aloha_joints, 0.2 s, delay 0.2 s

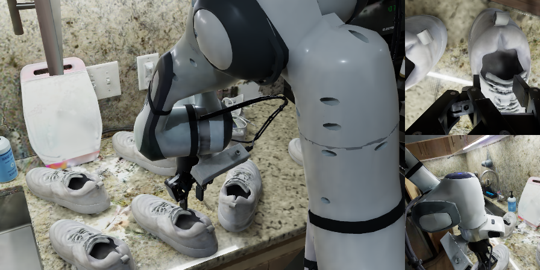R joints 36 13 -52 -148 26 157 -29, 427 -148 118, 4 1 -100, 17 99 1, 45. Camera -130 476 883, 53 -63 -57, -77 -64 0
[0.632, 0.221, -0.901, -2.575, 0.454, 2.734, -0.503, 0.51]

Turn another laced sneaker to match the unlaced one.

[0.682, 0.196, -0.905, -2.560, 0.365, 2.625, -0.536, 0.51]
